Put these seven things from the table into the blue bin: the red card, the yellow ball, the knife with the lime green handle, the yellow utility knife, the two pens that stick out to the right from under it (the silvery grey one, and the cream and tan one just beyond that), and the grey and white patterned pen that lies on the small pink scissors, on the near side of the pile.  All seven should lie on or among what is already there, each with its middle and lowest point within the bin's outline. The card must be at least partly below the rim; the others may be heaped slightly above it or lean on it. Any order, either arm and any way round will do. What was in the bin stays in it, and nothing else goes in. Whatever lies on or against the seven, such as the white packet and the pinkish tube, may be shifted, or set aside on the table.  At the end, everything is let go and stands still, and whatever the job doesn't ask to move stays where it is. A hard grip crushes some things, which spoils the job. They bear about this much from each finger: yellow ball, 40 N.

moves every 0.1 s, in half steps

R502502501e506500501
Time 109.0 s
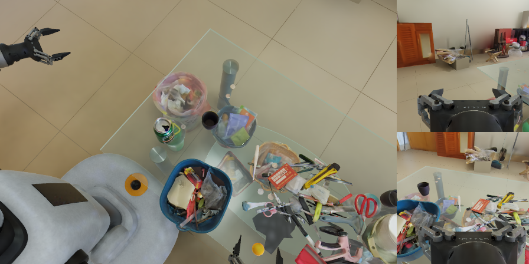C573 R536709237524555580596498473102e444673126 L378713397584527547549500413102e305731280

R507508507497494501500e523498500
R516516517494488501500e550496503
R524524526493484500500e573494507
R528532534490480501500e590492513
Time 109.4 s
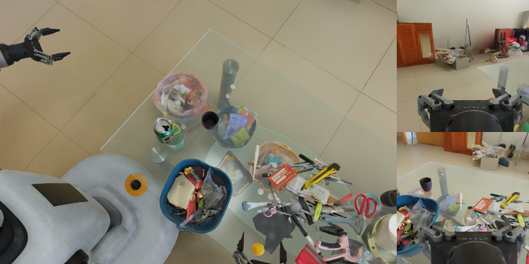C573 R539713240516559579598498481102e454672127 L378713397584527547549500413102e305731280

R533540542486476501500e610488523
R538544549483472501500e624484534
R541548556481468500500e634480550
R543552559478466498500e637474563
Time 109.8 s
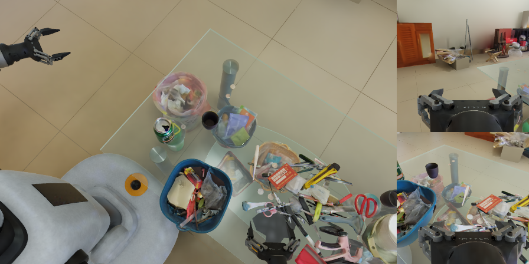C573 R546722250500569573600496503102e478668135 L378713397584527547549500413102e305731280

R544554562473466498500e637470579
R543552564470466496500e633466593
R543546567468466494500e624462607
R543542564466466493500e613460619
